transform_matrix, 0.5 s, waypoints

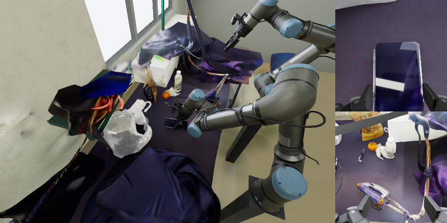R 380 -366 416, 48 -1 -88, -2 -100 0, 88. L 569 44 36, 37 5 -93, 12 -99 0, 81. Camera 408 674 887, 22 -63 -74, -94 -33 0
right matrix: 0.878 -0.023 0.479 0.380 -0.019 -1.000 -0.014 -0.366 0.479 0.003 -0.878 0.416; gripper: 0.088
left matrix: 0.922 0.118 0.368 0.569 0.109 -0.993 0.046 0.044 0.371 -0.002 -0.929 0.036; gripper: 0.081

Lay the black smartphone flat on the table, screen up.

left matrix: 0.927 0.044 0.372 0.515 0.040 -0.999 0.019 0.076 0.373 -0.002 -0.928 0.012; gripper: 0.041
